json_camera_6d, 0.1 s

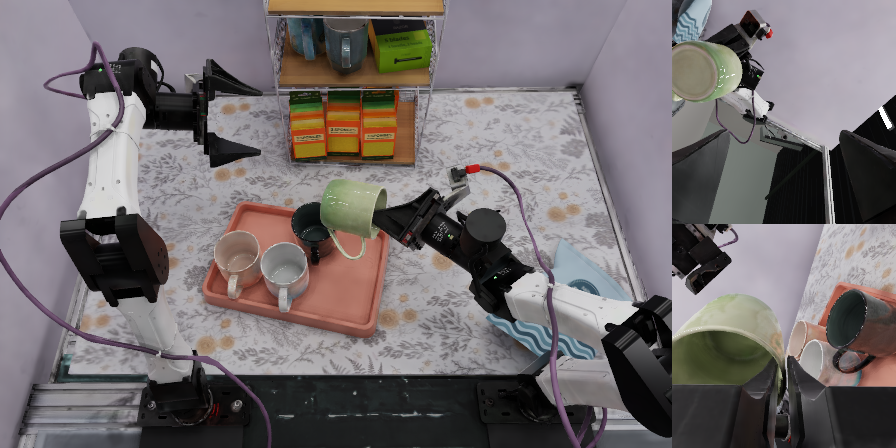R 69 -16 879, -76 -54 36, 29 21 93, 5. L -128 -157 798, 97 -2 26, 12 -86 -50, 90. Camera 975, -3 -50 -86
{"right": {"position": [0.069, -0.016, 0.879], "rotation": [0.584, -0.812, 0.001, 0.294, 0.213, 0.932], "gripper": 0.005}, "left": {"position": [-0.128, -0.157, 0.798], "rotation": [-0.230, -0.512, 0.828, 0.119, -0.859, -0.498], "gripper": 0.090}}

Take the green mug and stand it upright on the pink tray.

{"right": {"position": [0.071, -0.020, 0.865], "rotation": [0.550, -0.834, -0.051, 0.448, 0.243, 0.860], "gripper": 0.000}, "left": {"position": [-0.130, -0.149, 0.814], "rotation": [-0.261, -0.513, 0.818, 0.179, -0.858, -0.481], "gripper": 0.090}}
